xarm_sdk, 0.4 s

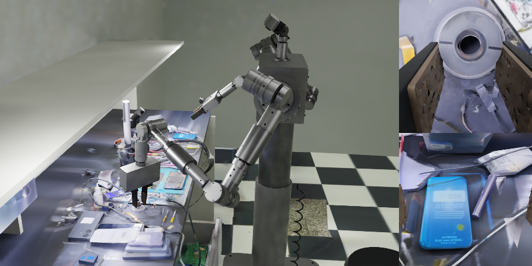R 367 -454 128, 77 -2 -63, -3 -100 0, 78. L 460 346 35, 10 -9 -99, -64 -77 0, 31. Camera 36 1767 843, 13 -93 -34, -99 -14 0
right.set_servo_cartesian([367.1, -453.7, 127.7, 179.9, -50.8, -1.3])
right.set_gripper_position(849)
left.set_servo_cartesian([459.9, 345.5, 35.4, 179.8, -7.9, -39.5])
left.set_gripper_position(339)

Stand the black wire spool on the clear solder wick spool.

right.set_servo_cartesian([367.0, -454.0, 127.7, 179.8, -50.7, -1.3])
left.set_servo_cartesian([459.0, 345.0, 29.0, 179.8, -8.0, -40.0])
left.set_gripper_position(308)
